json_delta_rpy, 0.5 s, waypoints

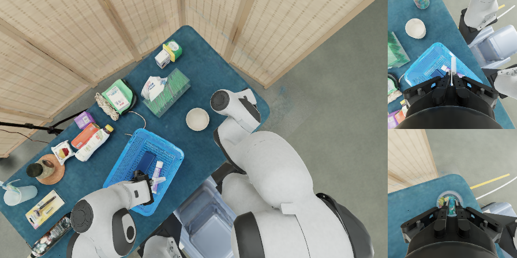R 289 -500 120, -21 -42 -88, -95 30 8, 15. L 289 21 240, -11 -24 -96, -91 41 0, 3. Camera 288 -201 1016, 8 -6 -99, -62 -79 0

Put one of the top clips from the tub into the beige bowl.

{"right": {"position": {"x": 69.7, "y": 138.2, "z": -1.6}, "rotation": {"roll": 15.7, "pitch": -10.2, "yaw": -27.3}, "grip": 0.01}, "left": {"position": {"x": 0.0, "y": -0.1, "z": 0.1}, "rotation": {"roll": 0.0, "pitch": 0.0, "yaw": -0.1}, "grip": 0.00}}
